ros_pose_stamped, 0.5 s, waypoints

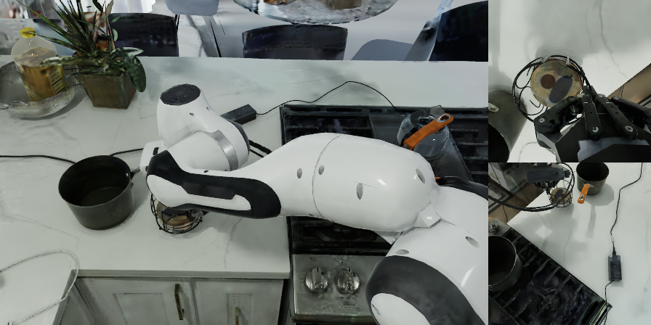R 673 36 96, 5 0 -100, -100 -4 -5, 5. Camera 148 337 855, 53 -47 -71, -66 -75 0
pose: {position: {x: 0.6729, y: 0.0359, z: 0.0960}, orientation: {x: -0.721, y: 0.693, z: -0.018, w: 0.015}}
gripper: {position: 0.0050}

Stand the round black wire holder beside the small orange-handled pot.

pose: {position: {x: 0.6841, y: 0.0546, z: 0.0608}, orientation: {x: -0.720, y: 0.693, z: -0.025, w: 0.022}}
gripper: {position: 0.0003}
